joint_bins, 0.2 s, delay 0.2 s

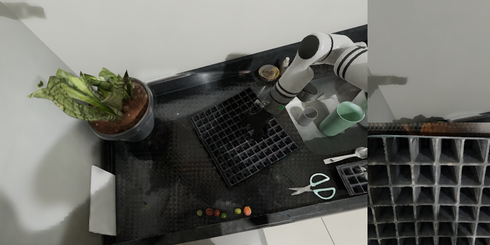R joints 59 80 -144 -37 118 75 76, 376 -194 83, -11 39 -91, -96 -28 -1, 44. L joints -126 -58 86 1 144 99 -171, 525 222 603, 63 -7 -77, -14 -99 -3, 62. Camera 149 -38 718, 45 8 -89, -17 -97 -17

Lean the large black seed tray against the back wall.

128 130 128 129 127 126 128 185 128 128 128 128 128 128 128 255
